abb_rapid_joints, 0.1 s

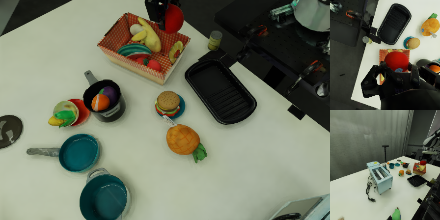R joints -6 15 -25 -128 16 133 29, 444 -248 214, -7 15 -99, 95 31 -2, 69. Camera 791 121 650, -30 -34 -89, -74 67 0
MoveAbsJ [-6.5,15.1,-24.8,-128.0,16.5,133.0,29.0], vmax, fine, tool0;
g_MoveTo 68.9;

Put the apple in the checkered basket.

MoveAbsJ [-8.5,20.2,-24.7,-121.8,17.9,128.6,27.1], vmax, fine, tool0;
g_MoveTo 28.3;
